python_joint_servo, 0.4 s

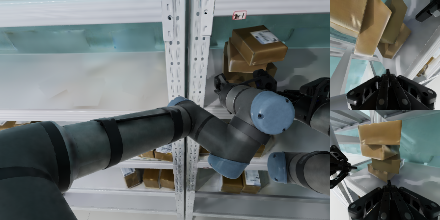R joints -90 -101 -135 37 116 -11, 556 -319 37, 85 44 -29, 46 -89 2, 0. L joints -133 -113 -97 -18 133 34, 554 -151 51, 83 16 -54, -44 -41 -80, 0. Camera 30 -30 514, 68 8 -73, 5 -100 -6
right.servo_j([-1.579, -1.755, -2.365, 0.645, 2.033, -0.185])
right.gripper.move(0.000)
left.servo_j([-2.329, -1.970, -1.686, -0.320, 2.320, 0.599])
left.gripper.move(0.000)

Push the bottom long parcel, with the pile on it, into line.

right.servo_j([-1.590, -1.802, -2.348, 0.702, 2.063, -0.181])
left.servo_j([-2.311, -2.014, -1.651, -0.290, 2.339, 0.679])
